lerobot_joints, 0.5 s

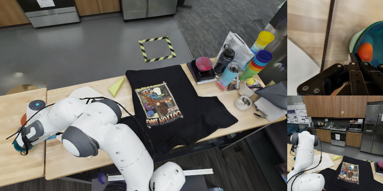R joints 32 45 27 -101 12 159 21, 365 633 64, -14 45 -88, -25 85 47, 3. Camera 3 42 1092, 48 -6 -88, -12 -99 0
{"j1.pos": 32.0, "j2.pos": 44.6, "j3.pos": 27.1, "j4.pos": -100.9, "j5.pos": 12.0, "j6.pos": 158.9, "j7.pos": 21.4, "grip.pos": 3}

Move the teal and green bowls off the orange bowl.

{"j1.pos": 32.2, "j2.pos": 43.7, "j3.pos": 26.7, "j4.pos": -101.2, "j5.pos": 11.7, "j6.pos": 158.2, "j7.pos": 22.1, "grip.pos": 25}
